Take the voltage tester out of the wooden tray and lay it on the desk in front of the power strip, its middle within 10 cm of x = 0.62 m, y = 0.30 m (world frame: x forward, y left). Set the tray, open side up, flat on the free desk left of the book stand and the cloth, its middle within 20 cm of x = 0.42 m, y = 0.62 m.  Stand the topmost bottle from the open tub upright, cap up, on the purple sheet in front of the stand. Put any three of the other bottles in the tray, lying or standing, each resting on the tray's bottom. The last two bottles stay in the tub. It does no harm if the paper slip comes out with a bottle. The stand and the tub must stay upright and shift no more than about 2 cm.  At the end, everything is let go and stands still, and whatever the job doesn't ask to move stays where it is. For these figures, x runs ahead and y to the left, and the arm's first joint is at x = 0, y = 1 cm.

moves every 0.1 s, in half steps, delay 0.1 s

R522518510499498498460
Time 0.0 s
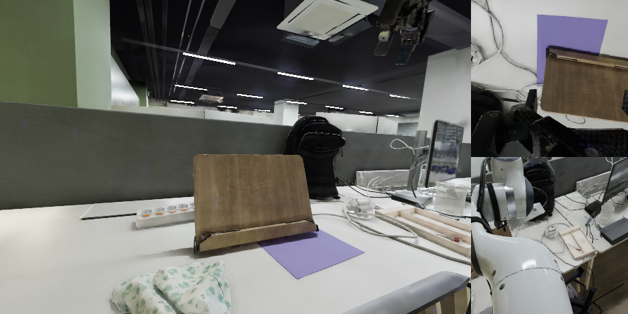C505 R583455354489596527413504451089e598410217

R542536522499496498460
R560550530497496497460
R575562536499494496460
R579566537498492494460
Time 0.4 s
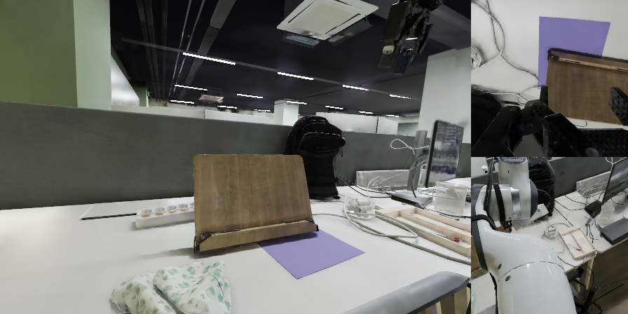C505 R587459356489596526413503450062e598408219

R580566535496492493467
R580564535496492493476
R580564535496492493486
R581564533496492493500
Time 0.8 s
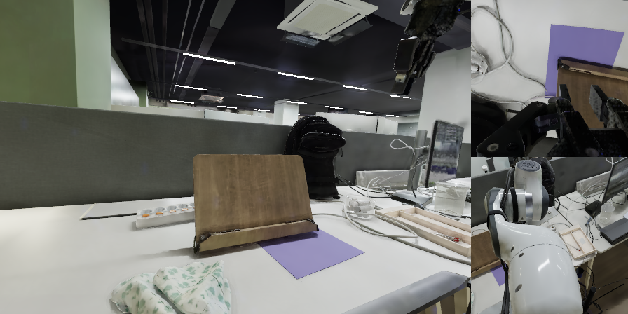C505 R597469361489597523415503448026e599405225

R581564533496492493500
R582562535496492493500
R581560536496492493500
R582558538493492492500
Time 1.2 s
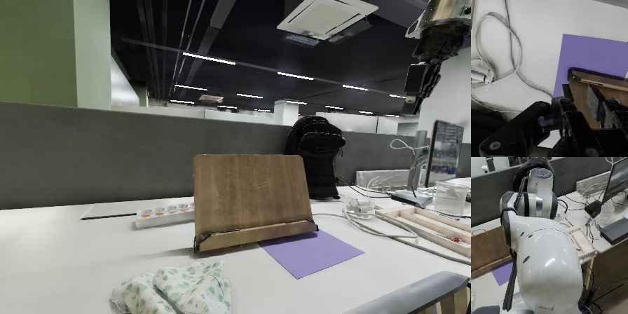C505 R608479364490597521416503445024e599401232

R582556540493492492500
R582554543493490492500
R582556546495490491500
R582556546495490491500
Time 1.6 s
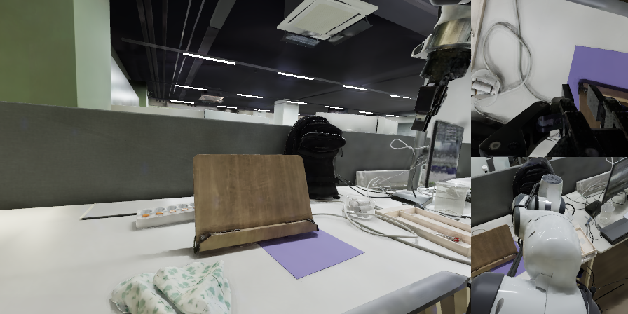C505 R618489368491598518418503443024e599397242

R580556545493492492500
R580556545495492494500
R580556547495492494500
R580554547495492494500
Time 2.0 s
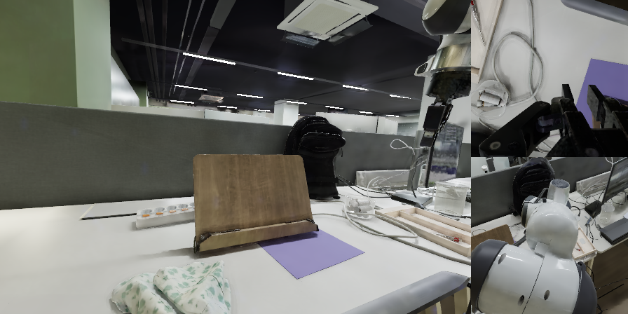C505 R629498372493599515420503440024e599394254

R580554547495492494500
R583556548493492492500
R584554549492492491500
R590556549492492488500
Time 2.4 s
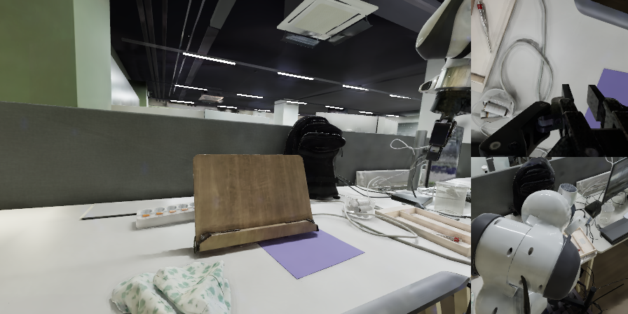C505 R638507376491599513422501438024e595392271

R595556550493492485500
R597556549490490482500
R597562543489490484500
R592566540487490488500
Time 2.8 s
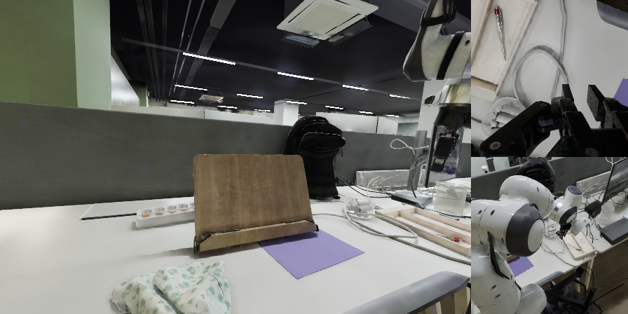C505 R648515381493599512423503436024e583395294

R587566536488490492500
R584564539490490495500
R580562542492490497500
R577560544493492498500
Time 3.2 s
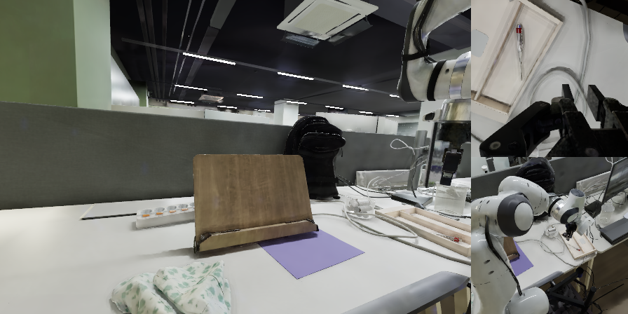C505 R660525385499600506426503433024e580405313

R575558544494492500500
R569554544496492501500
R561548540496492501500
R551540538498494501500
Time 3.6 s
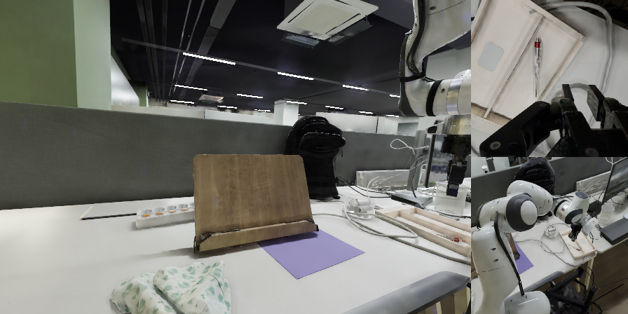C505 R671534389501600503427502431024e584414324

R539530533500494503500
R530524529500494503500
R524518525500496503500
R520514523501496504500
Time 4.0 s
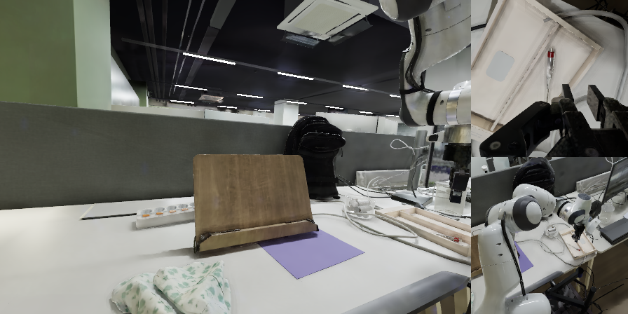C505 R677539391502600501429502430024e588420329

R517512523501496504500
R515512521500496506500
R514512520500496506500
R514512520501496504500
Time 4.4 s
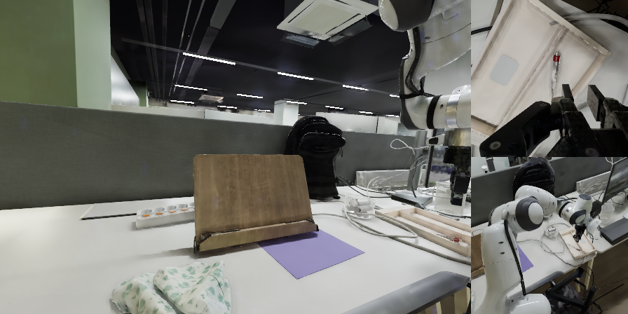C505 R679541392502600499429501429024e590423331

R511510516501496504500
R506506516502498506500
R503502516502498506500
R502498514504498505500
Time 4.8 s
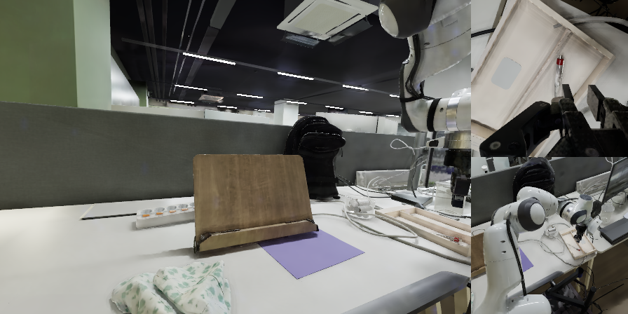C505 R681543393502600498430500429024e591425332

R499498514504498505500
R499498514504498505500
R499498511
R501498507
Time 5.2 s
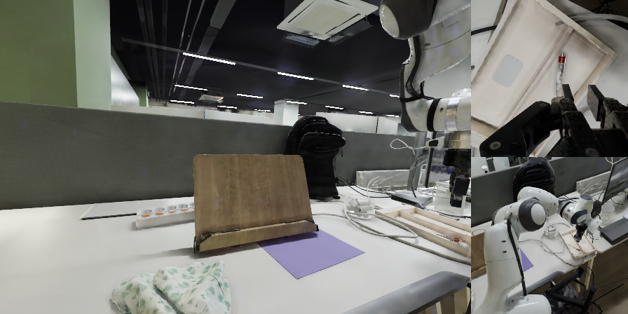C505 R681543394501600499430500429024e591425332

hold
hold
hold
hold
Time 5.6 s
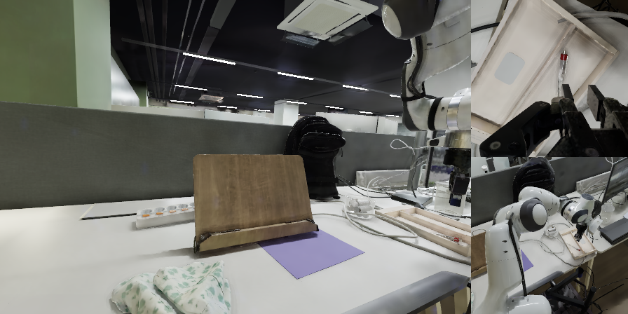C505 R681543395500600500430500428024e592426333

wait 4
R501524510503504495500
R503550521508508488500
R501574526508512482500
R498592520507516481500
R496594511506518482500
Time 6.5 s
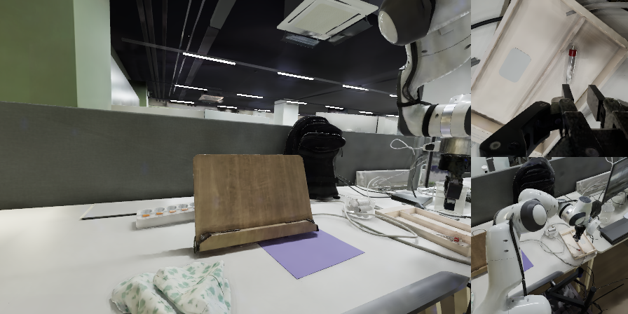C505 R680549398503600504429505430024e592429334

R497588508504520483500
R500556503504516486500
R503542500502512490500
R506530500501508492500
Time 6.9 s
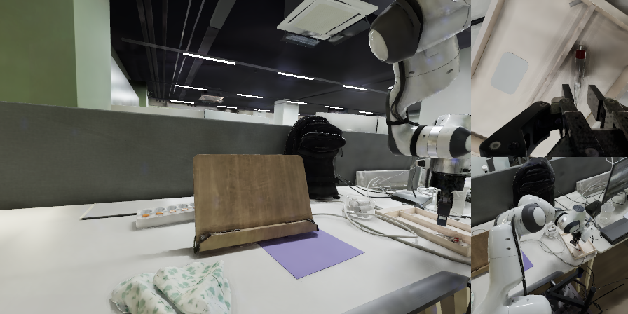C505 R679562400509599505425510434024e591435339

R507530502502506493500
R508532503503506495500
R510528505502506496500
R512526505502504496500
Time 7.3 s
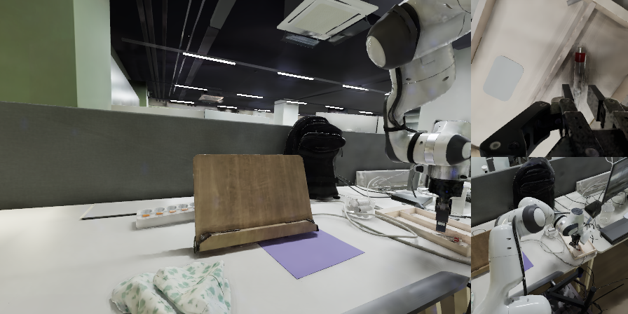C505 R679567400510599505425511435024e591438340

R514522507502504496500
R514520507503504495500
R511520507503504495500
R506514500500504497500
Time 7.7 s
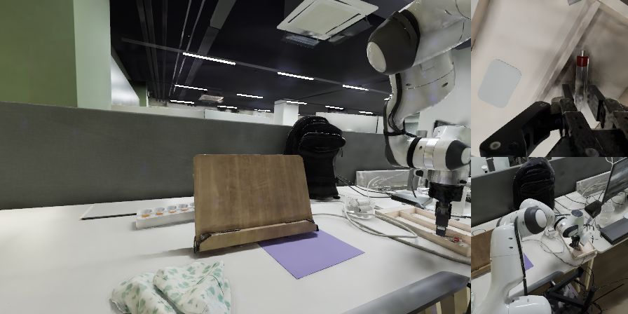C505 R680570400511599505424511435024e592440341

R502510496499504498500
R502504496
hold
hold
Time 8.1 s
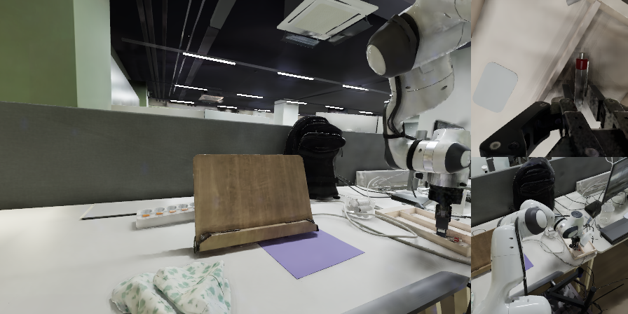C505 R679572399511599504424511436024e593441341

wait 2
R502498499499504498477
R502498499499502498477
R502498499499500498480
R502498499499500498489
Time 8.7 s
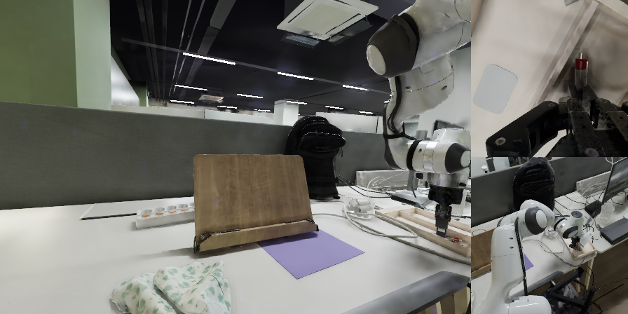C505 R679572399511599504423511437010e593441341

R503498497499500498492
R502498499499498498492
R502498499500498500492
hold
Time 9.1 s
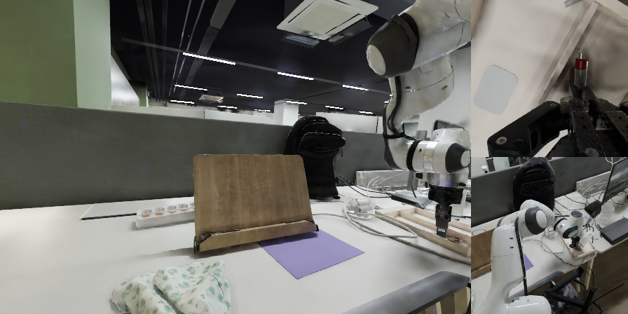C505 R680572399511599503423511437009e593441341

hold
hold
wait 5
R492478491497500503492
R486456483494500505492
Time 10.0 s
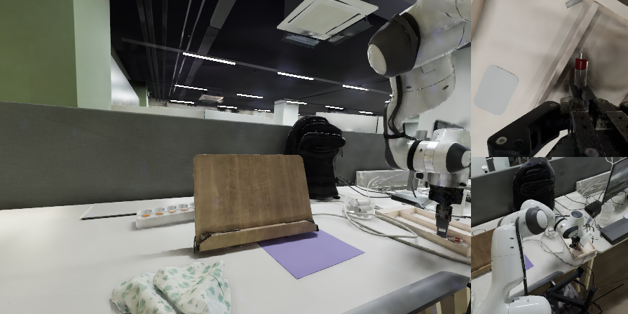C505 R680572399511599503423511437009e593441341

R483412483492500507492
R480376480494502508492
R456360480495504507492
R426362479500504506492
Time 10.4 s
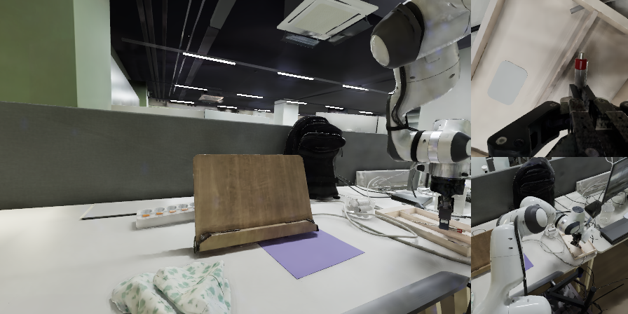C505 R681562399510599502425509435009e592436338

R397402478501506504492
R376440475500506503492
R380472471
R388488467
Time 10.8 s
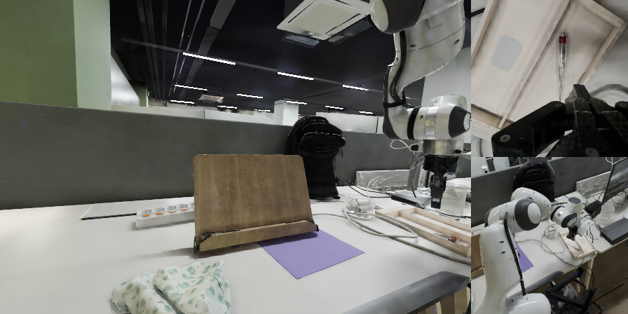C505 R670547400509600504425509435000e586424332

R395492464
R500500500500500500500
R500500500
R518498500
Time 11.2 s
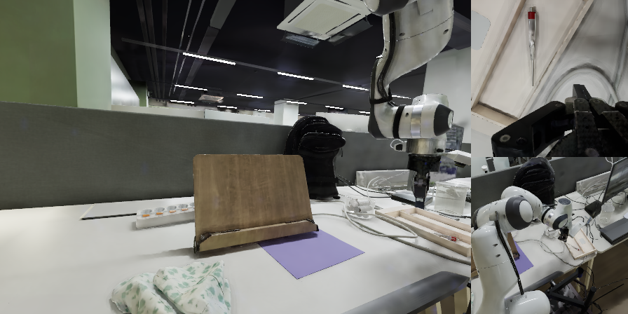C505 R658547399508600503425508435000e579419329

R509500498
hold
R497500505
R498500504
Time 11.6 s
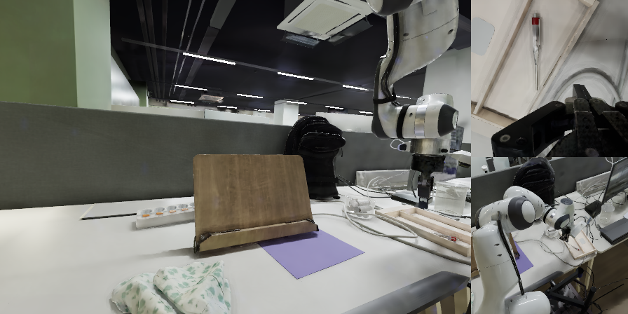C505 R660548399508600503424508435000e581419329

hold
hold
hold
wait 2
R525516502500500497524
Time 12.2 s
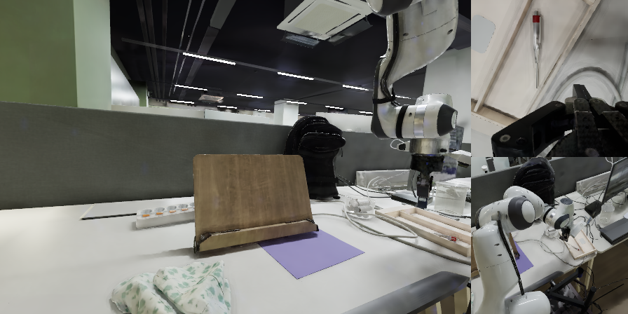C505 R660547399508600503425508435000e581420329

R546534505502500496524
R569550507500502494520
R582564506500502494512
R584574509
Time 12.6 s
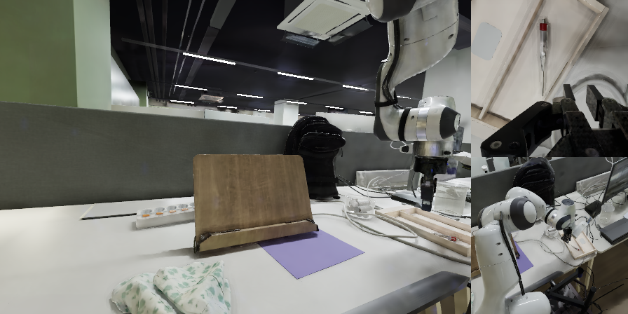C505 R665550399510599503425510434023e583422331

R583578513503502495500
R568572518505502496500
R552566521506502498500
R535560523506502498500
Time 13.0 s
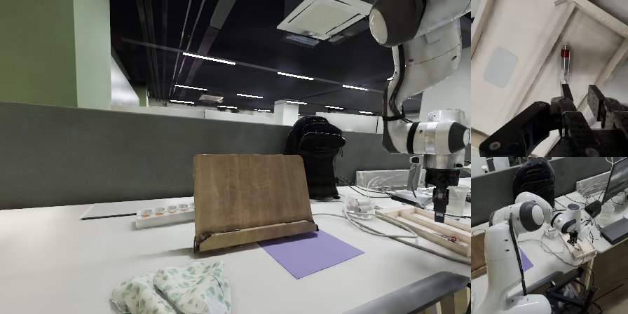C505 R676559398513599502425511435025e589430336

R522558523507502499500
R516554518
R513550515
R512542511
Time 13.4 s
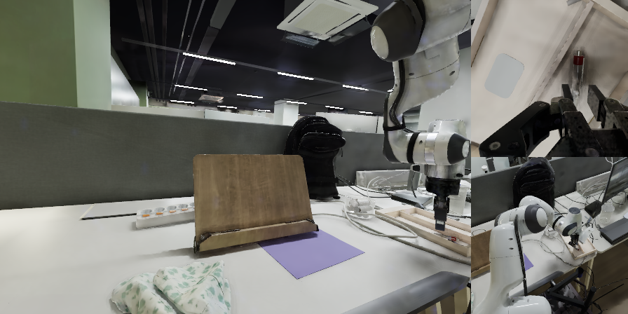C505 R679566400514599503425513435025e592435338

R509532511
R509528511
R508528509
R508524509
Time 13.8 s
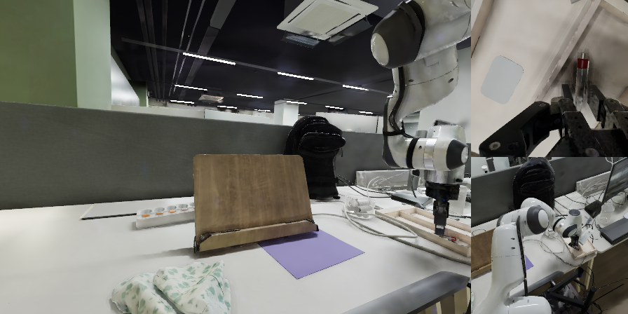C505 R679569400514599504425513435025e594438339

R503522503503502503500
R499518496500502506500
R496516495
R497514497
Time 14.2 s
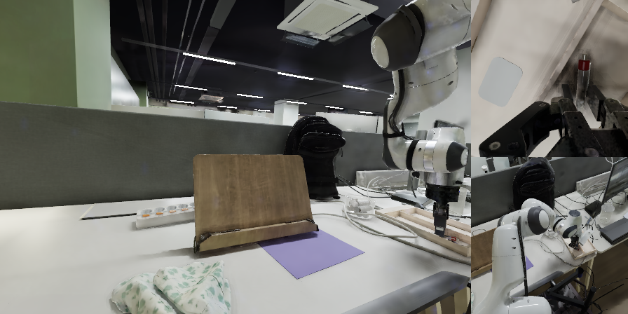C505 R680571400514599503425513435025e594439340

R497512497
R496512498
R496512498
R496512498500502506475
R499510498501502504475
R501508502500502503479
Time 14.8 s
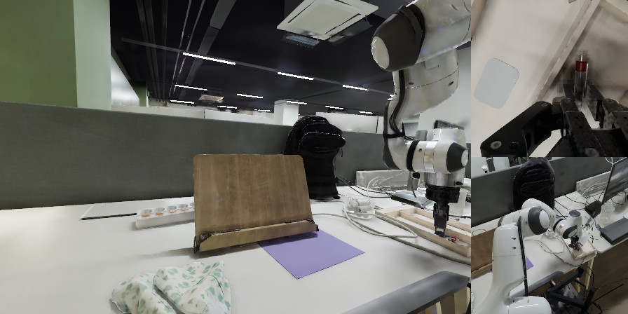C505 R679572400513599503425511435017e594439340

R500504503501500502488
R500504503500500500492
R500504503500500500492
R498504501500500500492
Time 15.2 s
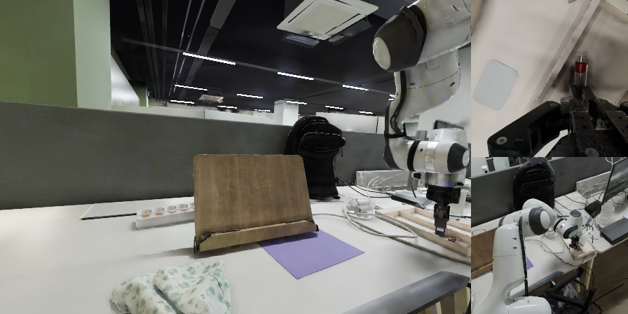C505 R679572400512599503424511435008e595439340

R498504501
R498504501
R498504501
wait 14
R492482491497500503492
R486460483494500505492
R484416482492500507492
R486372480493500504492
R467346480
R443338480498502501492
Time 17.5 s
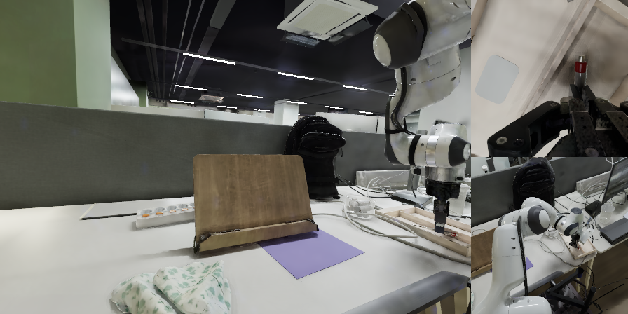C505 R679566401509600501425508434008e594437338

R410374472500504500492
R388414462502506499492
R390448455
R393466449497506497492
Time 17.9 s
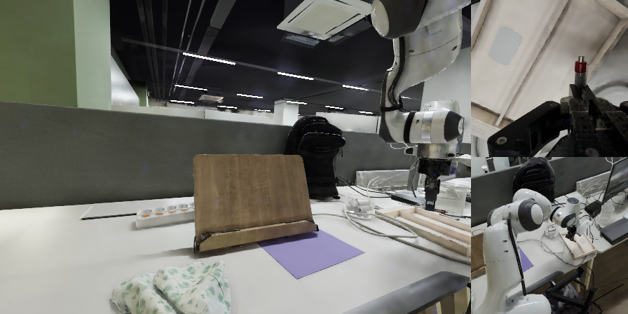C505 R669550403508600503426508434008e587426333

R398472445497504497492
R402470444499504496492
R401468446
R398466445
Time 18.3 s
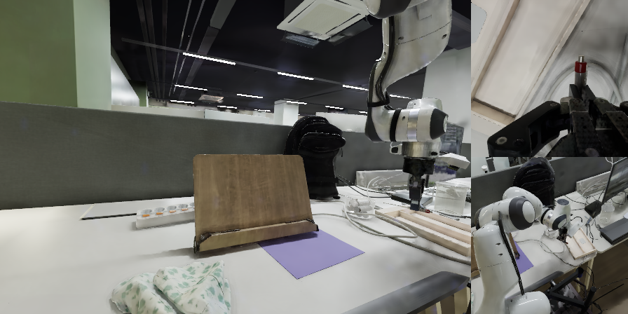C505 R655550401508600502426508434008e580420330

R398466448
R395466448500506500492
R396466449
R400468448
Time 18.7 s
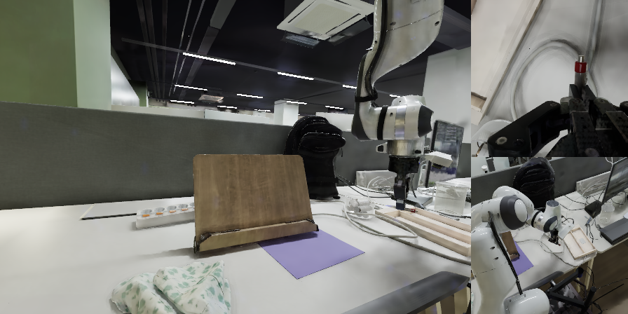C505 R640549399508600502425507434008e574415325

R400468448
R398470448
R399470450
R397472451
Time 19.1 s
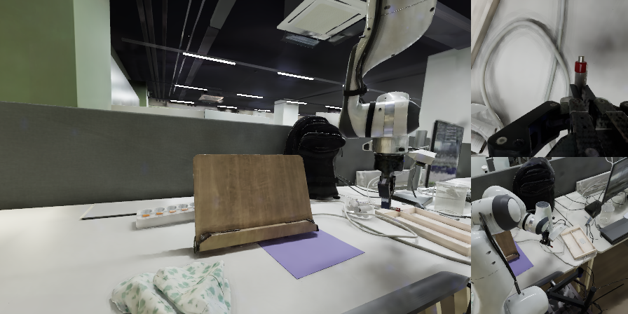C505 R626548396508600501425507434008e569410320

R399472450501504502492
R402474450
R402474450
R402474450
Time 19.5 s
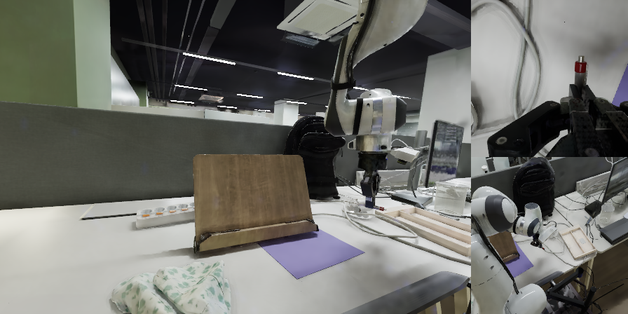C505 R611547394508600500425506434008e564407314

R402476450
R400478448
R400478448
R403480449503502503492
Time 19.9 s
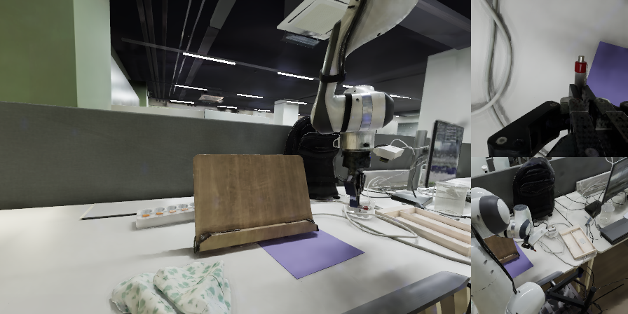C505 R596546391508600500425506434008e561404309

R403480446
R403482446
R406482446
R405484444504504505492
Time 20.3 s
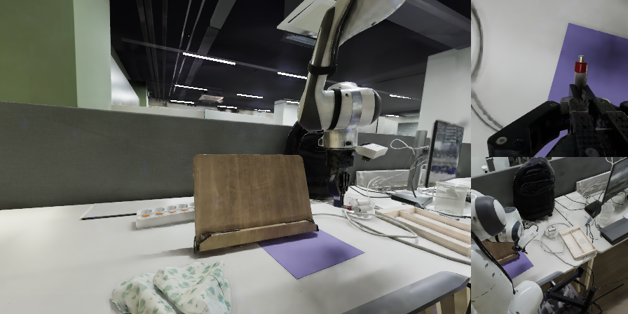C505 R582546388508600500425506434008e559401304

R407484443504504505492
R408484442502502506492
R405486442
R405486442
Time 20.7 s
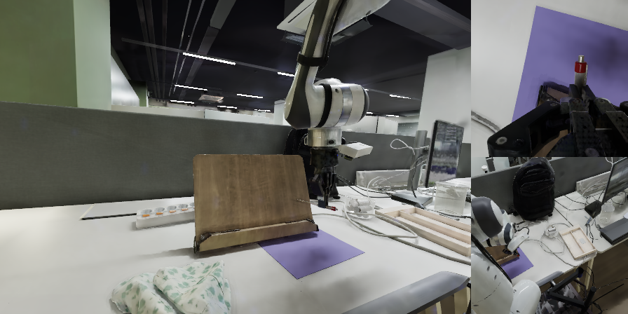C505 R568545384508600500425506434008e558400300

R405488442
R404490440
R403490439502502506492
R405490439502502506492
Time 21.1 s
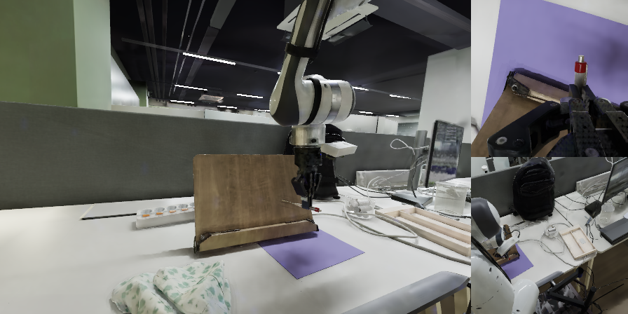C505 R554545380507600500425505434008e556399296

R407490437
R410490438
R413490438
R413490438
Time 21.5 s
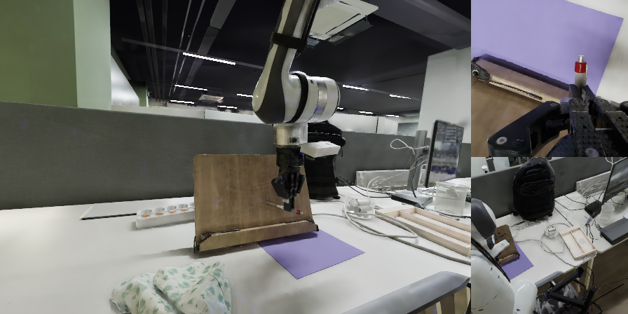C505 R540545375506600500425504434008e554398294

R414490437
R415490438
R415490441501502504492
R415490444
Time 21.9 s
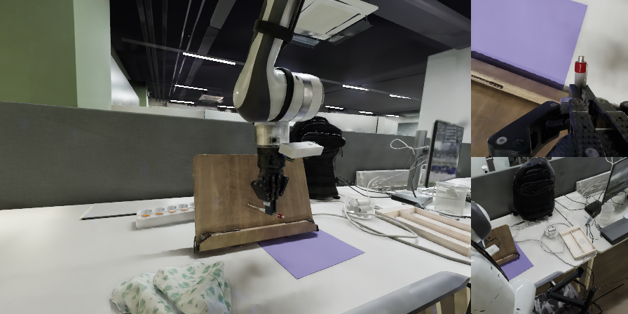C505 R526546368505600500425504434008e552398291

R416488448
R413488451
R413490451
R414494452
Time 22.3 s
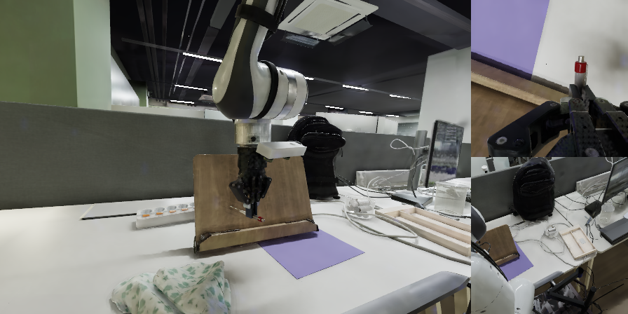C505 R512546363504600500425503434008e549399289

R414500458498504501492
R413506464
R416508469
R415514478
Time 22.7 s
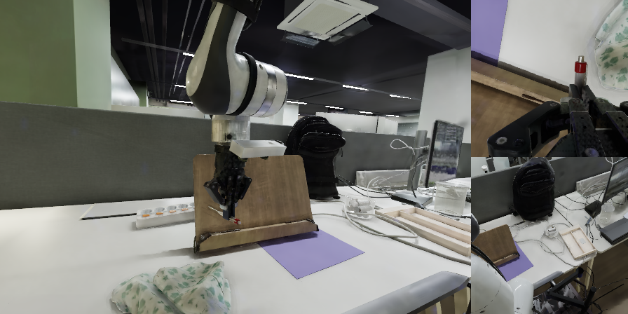C505 R498546358502600500425501433008e546400288

R413518485499506498492
R413522490499506498492
R413526503
R415528512
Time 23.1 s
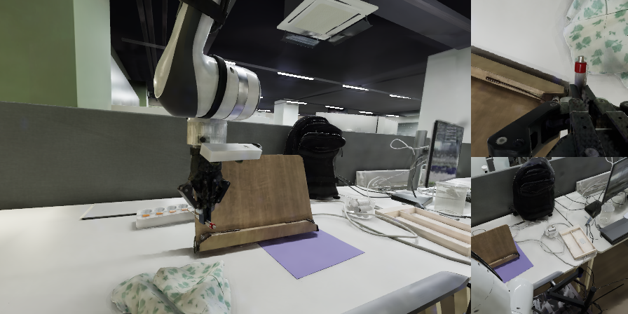C505 R484548356500600500425500434008e538404288

R416530519
R418534528500504497492
R421536534
R423536539
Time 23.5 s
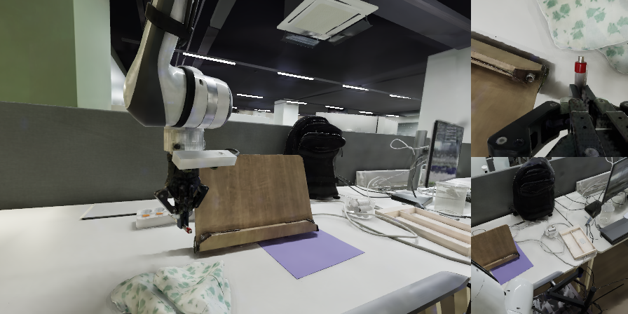C505 R471552358500600500425500433008e529411291

R424538544499506498492
R424538547499506498492
R424536547
R431540543500506500492
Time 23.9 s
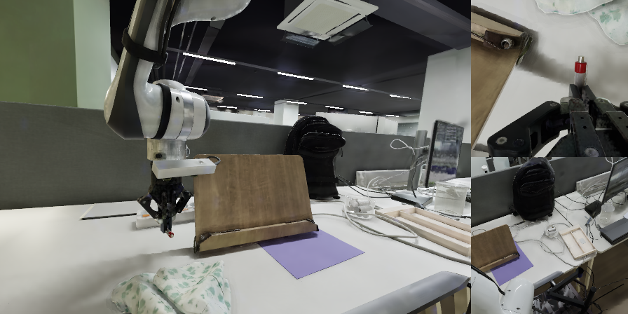C505 R459558364500600500425499434008e522420295

R439542539
R458532528
R471530522502504499492
R479526518
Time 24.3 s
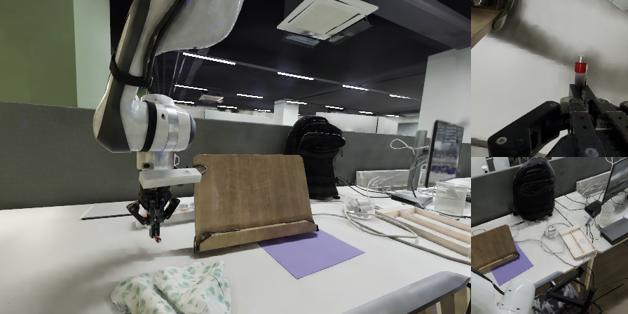C505 R450565369499600500425499434008e516429299

R486516512
R492516509503504500492
R495514507
R498514504
